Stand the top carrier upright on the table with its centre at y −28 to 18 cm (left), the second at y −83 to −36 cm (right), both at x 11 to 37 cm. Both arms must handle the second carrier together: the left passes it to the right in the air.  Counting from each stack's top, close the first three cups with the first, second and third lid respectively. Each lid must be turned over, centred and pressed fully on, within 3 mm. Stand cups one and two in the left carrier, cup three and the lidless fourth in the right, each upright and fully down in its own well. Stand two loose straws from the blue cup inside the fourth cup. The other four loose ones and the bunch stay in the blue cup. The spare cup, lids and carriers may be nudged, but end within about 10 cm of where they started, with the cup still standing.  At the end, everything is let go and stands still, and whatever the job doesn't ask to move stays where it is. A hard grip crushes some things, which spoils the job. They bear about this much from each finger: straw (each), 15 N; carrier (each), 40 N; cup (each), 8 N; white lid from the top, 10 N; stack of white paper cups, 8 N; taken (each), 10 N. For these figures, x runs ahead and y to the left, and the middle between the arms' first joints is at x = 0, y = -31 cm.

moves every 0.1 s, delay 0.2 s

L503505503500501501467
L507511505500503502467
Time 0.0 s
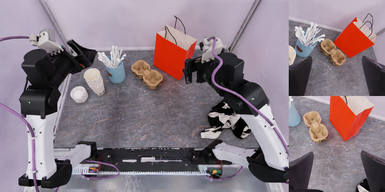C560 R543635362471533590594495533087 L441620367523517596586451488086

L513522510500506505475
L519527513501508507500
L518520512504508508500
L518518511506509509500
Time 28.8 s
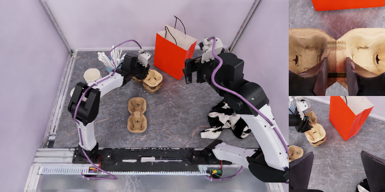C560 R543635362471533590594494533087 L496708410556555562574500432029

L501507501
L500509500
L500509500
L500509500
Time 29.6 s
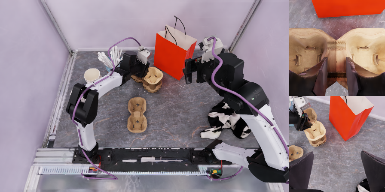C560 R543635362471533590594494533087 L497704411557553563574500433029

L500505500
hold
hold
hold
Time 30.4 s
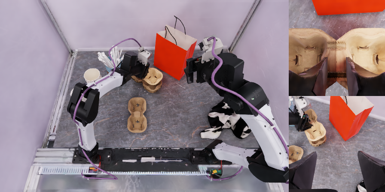C560 R543635362471533590594494533062 L496706411556554562574500433029

R490518490501486498486 L520492459500517500490
R487516490502484499495 L522485455502519499490
R485517491502482499500 L521481454503520499490
R486518491502483499500 L519484454503520499490
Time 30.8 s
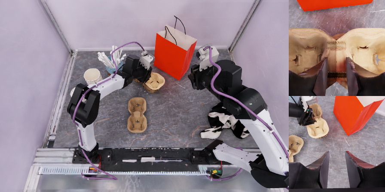C560 R542643359463537585590492543031 L501709404561556556568498427029

R485520489502482498500 L521488451502522500490
R483519488503480498500 L521491449501522500490
R484518489503481499500 L518494451501521501490
R485519489503481499500 L518496449500522501490
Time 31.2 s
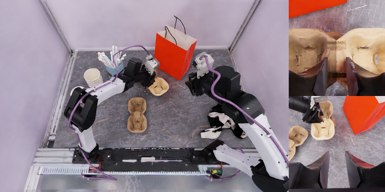C560 R540651355452540578583490555030 L507706393570554546556499417029

R484519489503480499500 L518497448501522500490
R484518489503481498500 L517498450500521500490
R484519488502480498500 L517500448500522500490
R484520487502480498500 L518499448501522500490
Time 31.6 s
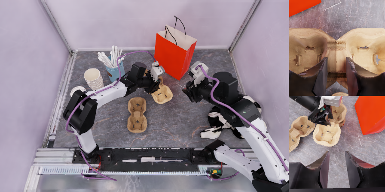C560 R537659352442542570573489568030 L514706381577555533540499409029

R485520488502481499500 L516500450501521499490
R484525485502479498500 L516501449501521499490
R483528483502476498500 L516501450501521499490
R482532481502474498500 L512499459501518499490
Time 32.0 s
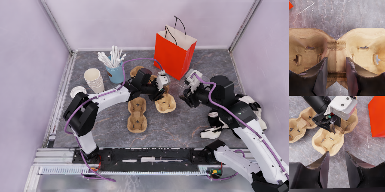C560 R534667348433545559561488579030 L520709369581555520524499403029

R481534480502473498500 L508497468501515498490
R480534479502472498500 L502496478501510499490
R480533479502472498500 L498497484500507499490
R481532479502472498500 L497496486500506499490
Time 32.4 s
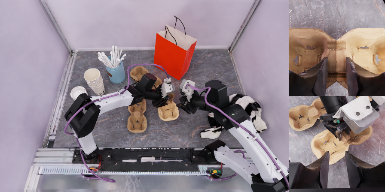C560 R530679343424549543543487590030 L525710360583555509511499401029

R482529480502474499500 L497496487500506499490
R484524483501478500500 L497496487500506499490
R485521484501480500500 L497496488500506499490
R487516486501482501500 L497496489500505499490
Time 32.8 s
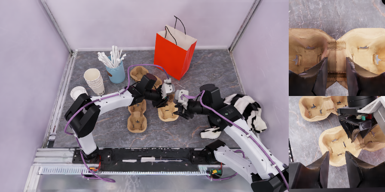C560 R527688339419552527522485596030 L525710359583555508510499400029

R488514486501484501500 L498495492500503499490
R490513487500486501500 L499497495
R491511487500488501500 L500500497
R492509489499490501500 L500503499
